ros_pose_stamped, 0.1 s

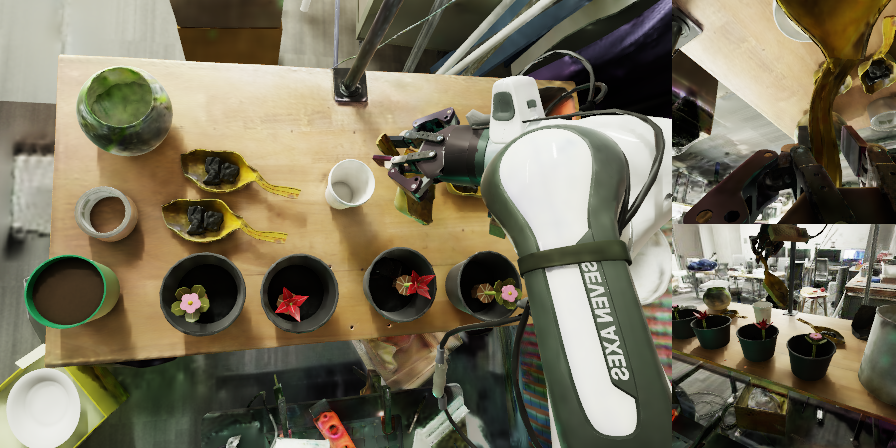R 642 17 299, 28 53 -80, -88 47 1, 27. Camera 444 211 842, 16 -21 -97, -2 -98 21
pose: {position: {x: 0.6423, y: 0.0169, z: 0.2989}, orientation: {x: -0.486, y: 0.814, z: 0.166, w: 0.271}}
gripper: {position: 0.0266}

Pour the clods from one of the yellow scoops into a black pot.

pose: {position: {x: 0.6696, y: -0.0073, z: 0.2667}, orientation: {x: -0.528, y: 0.824, z: 0.107, w: 0.174}}
gripper: {position: 0.0003}
